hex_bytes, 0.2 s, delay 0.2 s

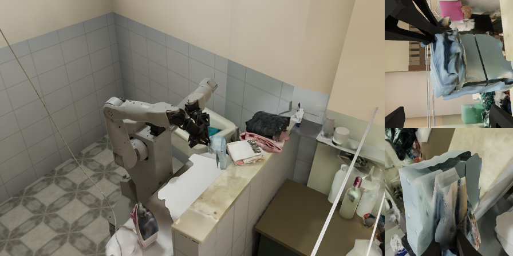R 81 1022 1361, 71 71 -6, -69 71 14, 13. L 80 1033 1487, 39 9 -92, -3 100 9, 75. Base. Camera 1572, 0 56 83, 100 0 0

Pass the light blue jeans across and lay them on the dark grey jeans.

800800800800800800FFF80C7A38588258067FF270800800800
